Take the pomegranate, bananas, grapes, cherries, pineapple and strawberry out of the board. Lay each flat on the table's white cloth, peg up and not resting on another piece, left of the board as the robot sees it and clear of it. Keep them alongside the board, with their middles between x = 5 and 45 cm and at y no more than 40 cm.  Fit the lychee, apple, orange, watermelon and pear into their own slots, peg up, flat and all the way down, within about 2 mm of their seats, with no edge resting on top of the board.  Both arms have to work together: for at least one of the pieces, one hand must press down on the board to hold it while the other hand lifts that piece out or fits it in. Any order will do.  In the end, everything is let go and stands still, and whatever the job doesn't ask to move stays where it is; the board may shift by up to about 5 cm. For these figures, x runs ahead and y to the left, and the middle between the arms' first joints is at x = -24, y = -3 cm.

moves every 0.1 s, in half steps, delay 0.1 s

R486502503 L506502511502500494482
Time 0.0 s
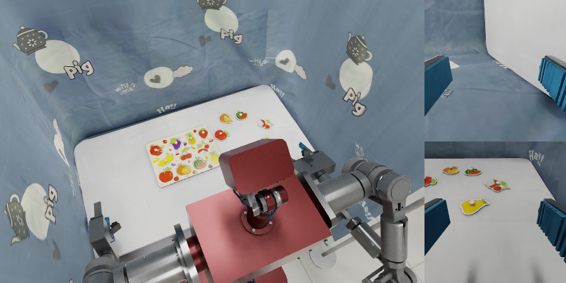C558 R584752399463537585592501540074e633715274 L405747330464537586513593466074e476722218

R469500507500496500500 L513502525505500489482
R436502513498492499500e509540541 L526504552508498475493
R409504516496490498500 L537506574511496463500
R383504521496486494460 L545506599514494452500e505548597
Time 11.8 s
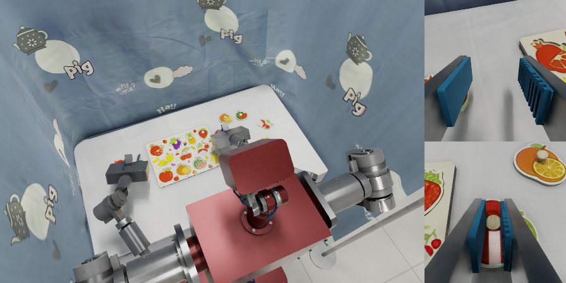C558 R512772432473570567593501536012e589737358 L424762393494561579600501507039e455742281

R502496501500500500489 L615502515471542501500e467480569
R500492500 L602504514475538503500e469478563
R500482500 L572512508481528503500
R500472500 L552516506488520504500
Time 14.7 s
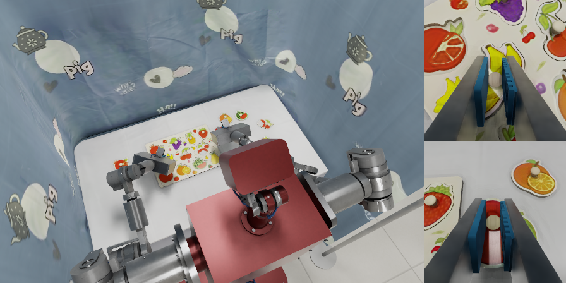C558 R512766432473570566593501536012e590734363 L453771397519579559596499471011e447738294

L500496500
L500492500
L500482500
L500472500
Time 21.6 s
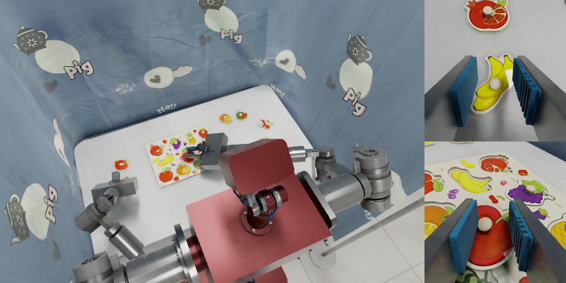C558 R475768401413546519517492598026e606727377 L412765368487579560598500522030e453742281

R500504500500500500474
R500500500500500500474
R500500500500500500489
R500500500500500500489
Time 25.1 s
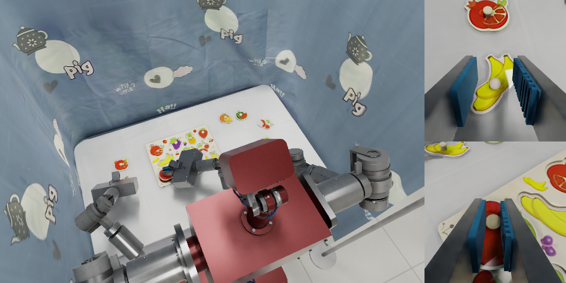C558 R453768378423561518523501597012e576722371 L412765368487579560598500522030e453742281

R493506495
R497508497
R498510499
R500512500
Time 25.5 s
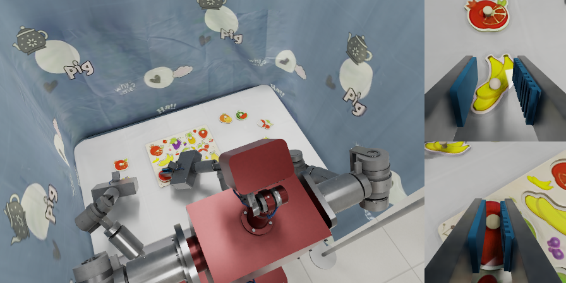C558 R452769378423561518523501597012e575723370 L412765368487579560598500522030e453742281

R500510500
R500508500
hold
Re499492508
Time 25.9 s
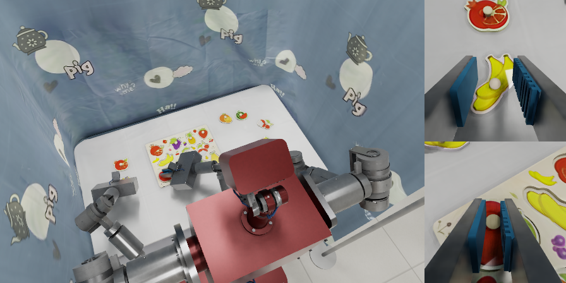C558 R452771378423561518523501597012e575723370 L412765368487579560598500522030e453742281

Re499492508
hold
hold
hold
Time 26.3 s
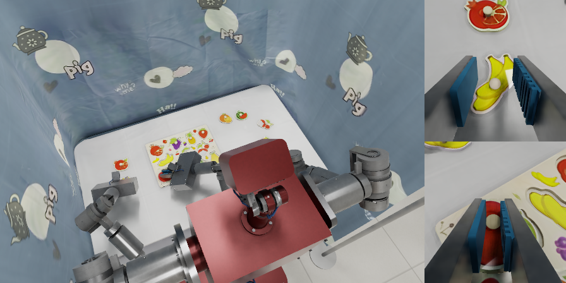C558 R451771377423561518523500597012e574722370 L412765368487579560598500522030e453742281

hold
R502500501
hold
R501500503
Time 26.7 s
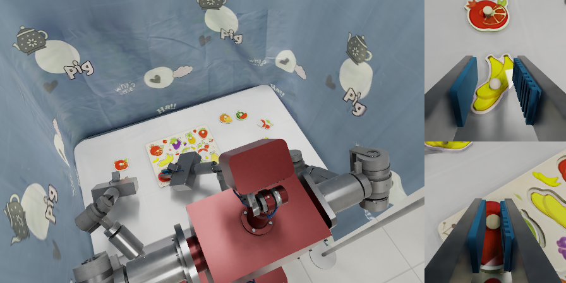C558 R451771377423561517523501597012e574722370 L412765368487579560598500522030e453742281

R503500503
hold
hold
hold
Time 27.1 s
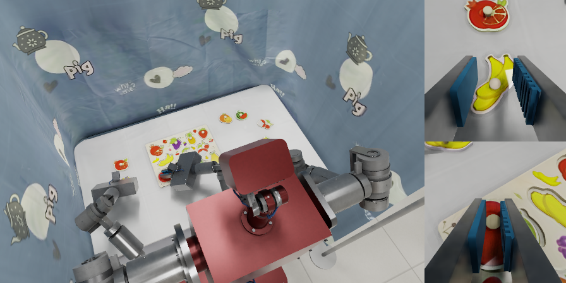C558 R451771377423561517523501597012e575722371 L412765368487579560598500522030e453742281

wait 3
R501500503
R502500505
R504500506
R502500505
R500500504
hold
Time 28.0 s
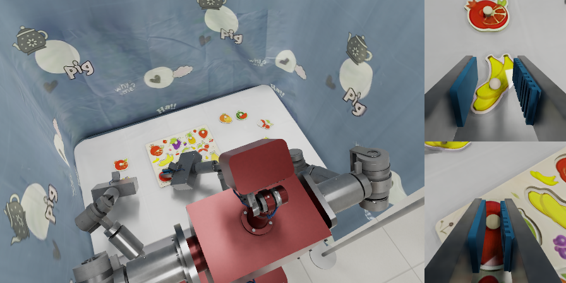C558 R452771377423561517522502597012e575722371 L412765368487579560598500522030e453742281

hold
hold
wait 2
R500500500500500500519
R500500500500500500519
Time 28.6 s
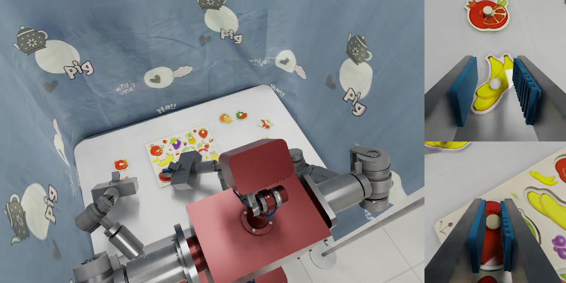C558 R452771378423561517522502597016e575722371 L412765368487579560598500522030e453742281

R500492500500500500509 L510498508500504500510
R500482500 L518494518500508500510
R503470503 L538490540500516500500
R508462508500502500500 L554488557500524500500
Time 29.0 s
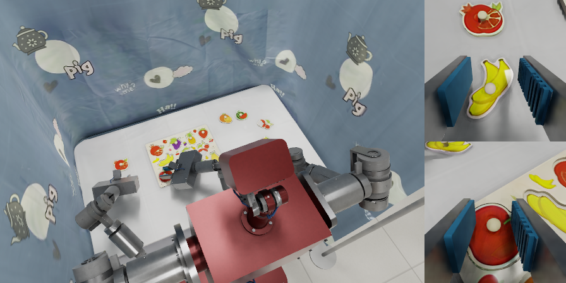C558 R452768378423561517522501598030e576721372 L415764370489579560598500518039e453741283

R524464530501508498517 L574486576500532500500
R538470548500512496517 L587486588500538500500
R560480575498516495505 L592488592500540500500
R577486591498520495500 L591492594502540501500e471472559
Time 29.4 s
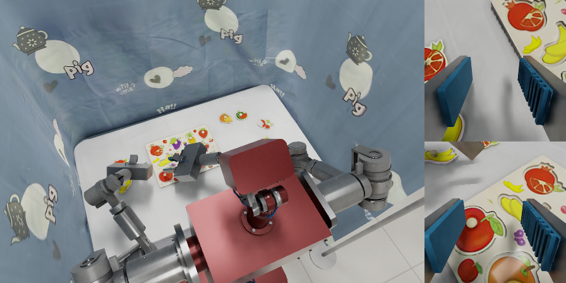C558 R458762385425563521528501596047e579719377 L431762386505580560600499493039e451737294

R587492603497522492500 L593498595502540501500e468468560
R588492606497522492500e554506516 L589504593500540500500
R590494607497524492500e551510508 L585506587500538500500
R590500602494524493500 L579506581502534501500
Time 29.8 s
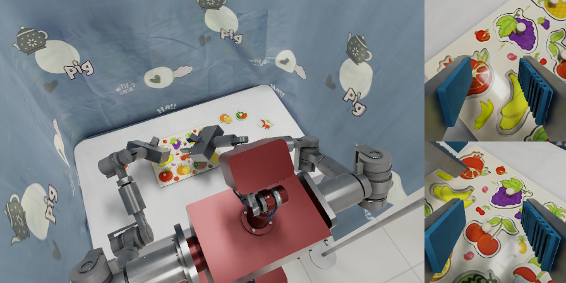C558 R476759407433567532543501590047e591718383 L451763406523580556593499463039e447730307

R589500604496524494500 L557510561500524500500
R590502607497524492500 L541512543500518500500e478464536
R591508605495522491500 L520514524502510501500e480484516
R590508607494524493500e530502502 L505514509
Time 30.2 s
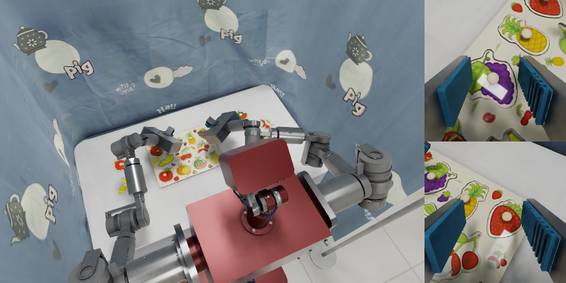C558 R495760429443572539558501582047e600717387 L463766418533579551585499447039e444721316

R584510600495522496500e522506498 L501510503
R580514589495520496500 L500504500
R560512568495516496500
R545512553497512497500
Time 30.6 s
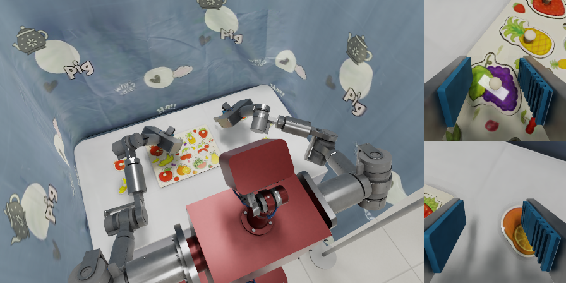C558 R513763449453576545570501572047e606716388 L463767419533579552585500447039e443721317

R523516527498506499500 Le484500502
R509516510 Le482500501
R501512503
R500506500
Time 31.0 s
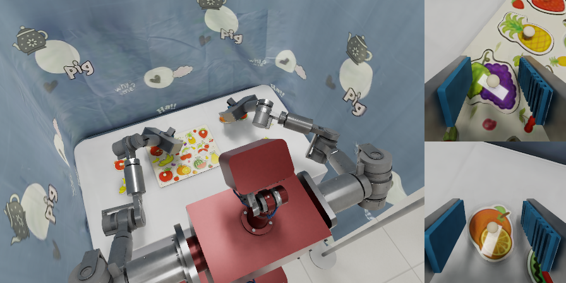C558 R517765455456577546573501568047e607715389 L463768418533579551585500447039e442721316

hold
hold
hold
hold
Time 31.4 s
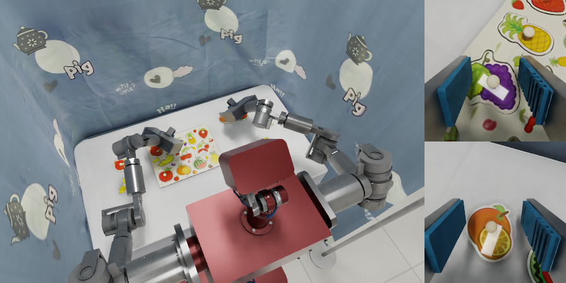C558 R517766455456577546573501568047e607715389 L464768418533579551584500446039e442721316

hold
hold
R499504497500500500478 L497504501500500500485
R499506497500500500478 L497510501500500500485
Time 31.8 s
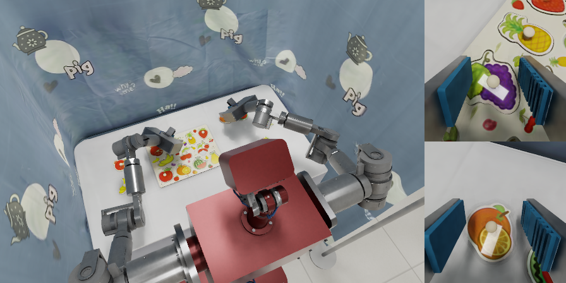C558 R517766455456577546573501568040e607715389 L463768418533579551585500447035e442721316

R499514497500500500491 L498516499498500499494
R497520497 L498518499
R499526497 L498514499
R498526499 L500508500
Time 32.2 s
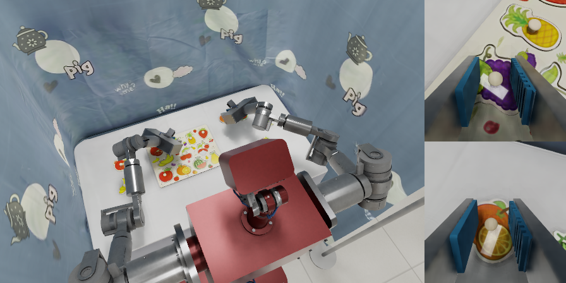C558 R518769455456577547573501568025e607716388 L463771418533579551585499447026e441721316

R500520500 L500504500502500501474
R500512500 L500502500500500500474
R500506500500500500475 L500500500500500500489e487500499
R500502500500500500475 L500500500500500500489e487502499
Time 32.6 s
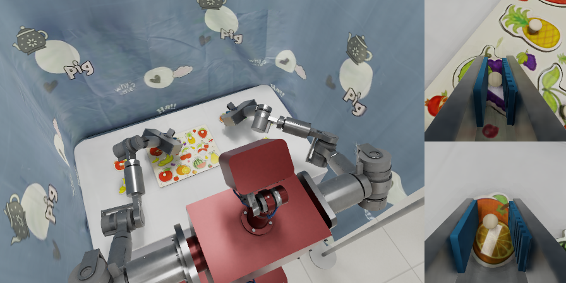C558 R518773455456577547573501568018e607717387 L463771419533579552585499447011e441722316

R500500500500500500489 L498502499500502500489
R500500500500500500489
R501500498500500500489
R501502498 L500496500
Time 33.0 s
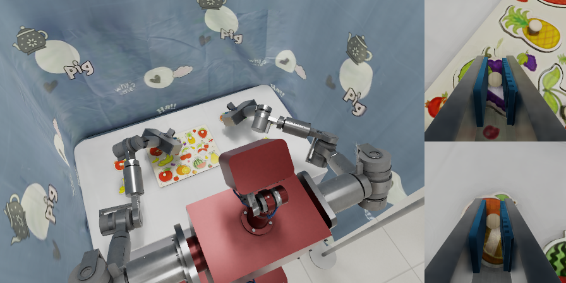C558 R517773455456576547573501568011e607717387 L463771419533579552584500446011e440722316

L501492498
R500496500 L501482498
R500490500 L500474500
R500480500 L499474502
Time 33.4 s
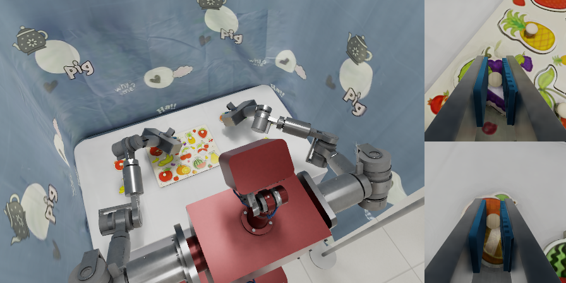C558 R517773455455576547573501568011e607717387 L463769419534579552584499446011e440722316

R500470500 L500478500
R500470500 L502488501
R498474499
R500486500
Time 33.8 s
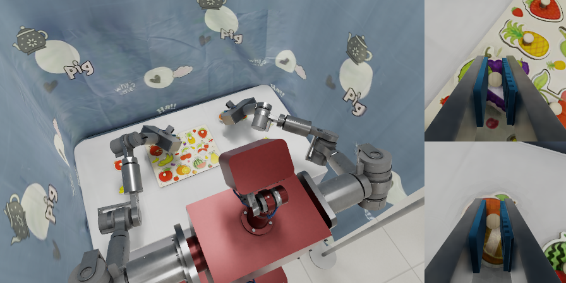C558 R516768454455577546572501569011e606716388 L463765419533579552585499447011e439721317

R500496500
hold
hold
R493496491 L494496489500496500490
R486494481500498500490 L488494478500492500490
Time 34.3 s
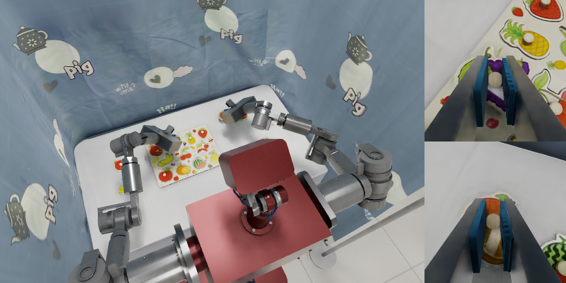C558 R516766454455577546573501569011e606715388 L463764419533579552585500447011e439722316

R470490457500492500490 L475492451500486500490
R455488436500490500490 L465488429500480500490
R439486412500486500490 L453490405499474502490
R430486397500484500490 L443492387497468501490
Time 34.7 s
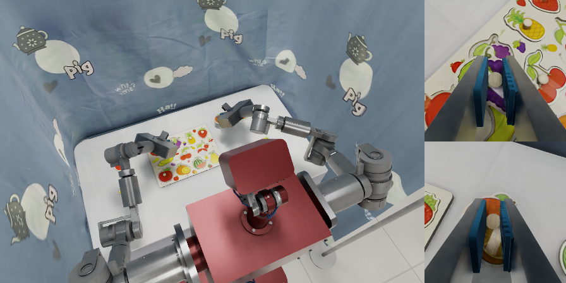C558 R510763444453576544569501572011e604717387 L456761407526578557591500458011e440730307

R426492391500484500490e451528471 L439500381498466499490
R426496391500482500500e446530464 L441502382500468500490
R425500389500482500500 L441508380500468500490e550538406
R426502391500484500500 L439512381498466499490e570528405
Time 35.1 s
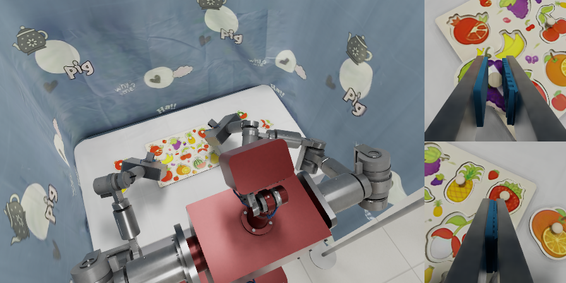C558 R494762421448577538560501580000e595721382 L443760383511578561598500482011e441740289

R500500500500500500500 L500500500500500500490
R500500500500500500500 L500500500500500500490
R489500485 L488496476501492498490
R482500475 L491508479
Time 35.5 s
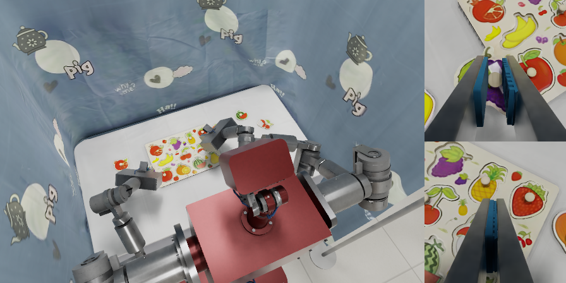C558 R489762414447577536556500583000e591722380 L439760374506578562600500490011e448743282

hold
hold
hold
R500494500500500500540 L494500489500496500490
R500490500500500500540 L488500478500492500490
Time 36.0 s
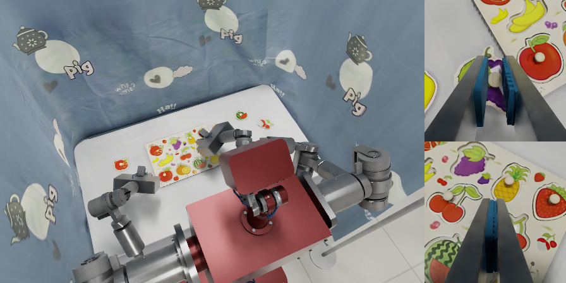C558 R487762411446577535555501584009e590722379 L438761372505579561600499492011e449743279

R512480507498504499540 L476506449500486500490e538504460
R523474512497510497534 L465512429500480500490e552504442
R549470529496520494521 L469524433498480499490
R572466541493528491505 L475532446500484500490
